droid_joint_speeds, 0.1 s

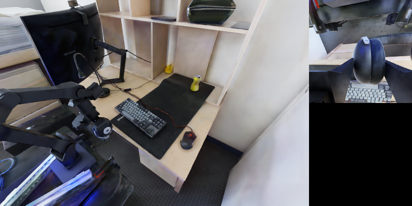R joints 8 66 39 -58 6 -165, 184 9 93, 12 -8 -99, 13 99 -6, 46. Camera -6 -467 618, 63 42 -65, 56 -83 0

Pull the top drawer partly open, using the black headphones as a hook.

[0.01, -0.06, -0.03, -0.02, 0.00, 0.00, 0.98]
